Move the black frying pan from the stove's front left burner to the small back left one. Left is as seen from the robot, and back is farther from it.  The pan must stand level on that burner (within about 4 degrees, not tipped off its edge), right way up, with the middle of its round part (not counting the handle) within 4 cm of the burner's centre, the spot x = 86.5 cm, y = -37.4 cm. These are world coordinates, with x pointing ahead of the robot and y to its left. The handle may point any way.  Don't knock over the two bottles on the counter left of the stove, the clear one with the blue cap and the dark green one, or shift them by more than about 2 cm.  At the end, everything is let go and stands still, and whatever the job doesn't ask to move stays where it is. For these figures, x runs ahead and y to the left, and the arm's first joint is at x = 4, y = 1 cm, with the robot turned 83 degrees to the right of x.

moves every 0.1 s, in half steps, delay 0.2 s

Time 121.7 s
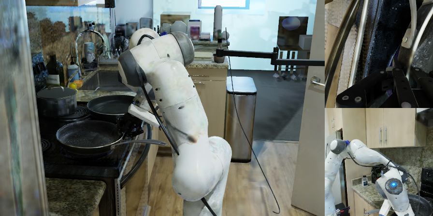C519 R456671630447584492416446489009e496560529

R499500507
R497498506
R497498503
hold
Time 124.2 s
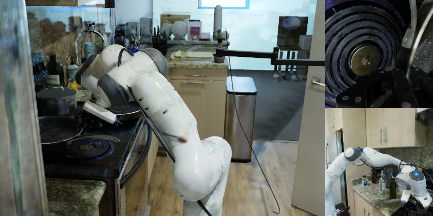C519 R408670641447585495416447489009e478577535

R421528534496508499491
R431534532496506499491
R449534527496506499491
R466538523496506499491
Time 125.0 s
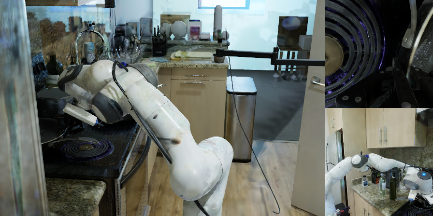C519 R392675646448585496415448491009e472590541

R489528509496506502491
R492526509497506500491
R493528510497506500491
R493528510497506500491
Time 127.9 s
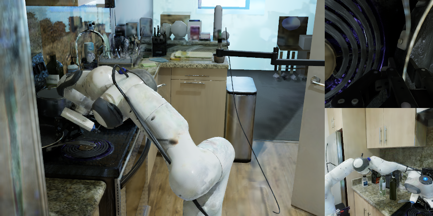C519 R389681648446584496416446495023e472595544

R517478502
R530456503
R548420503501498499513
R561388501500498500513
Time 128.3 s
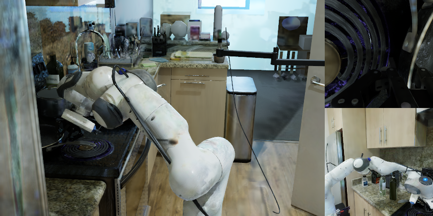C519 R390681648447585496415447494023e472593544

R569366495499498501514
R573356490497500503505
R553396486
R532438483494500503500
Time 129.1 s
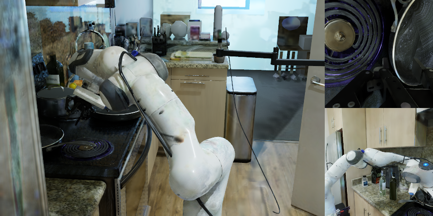C519 R403658650448585496415447493040e479581541

R501492496
R503490497
R501490499
R501492499
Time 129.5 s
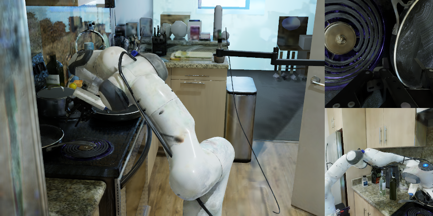C519 R403659649448585496415447493040e479581540

R501496499
hold
hold
hold
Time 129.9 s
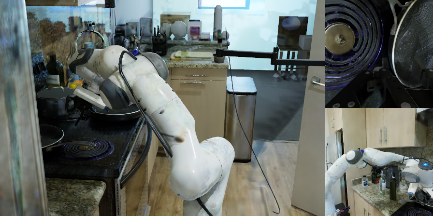C519 R403657649447585495416447493040e479580540

hold
hold
hold
hold
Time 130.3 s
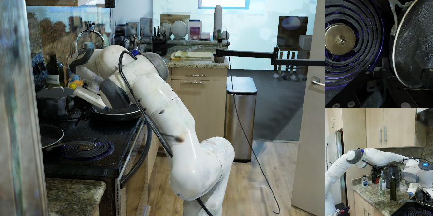C519 R403658649447585495415447493040e479580540

hold
hold
hold
hold
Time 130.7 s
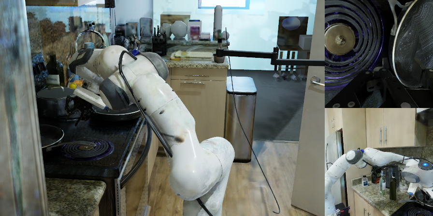C519 R403657649447585495415447493040e479580540

hold
hold
hold
hold
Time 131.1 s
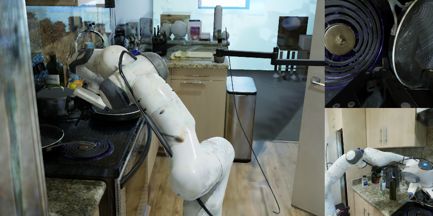C519 R403657649447585495415447493040e479580540

done
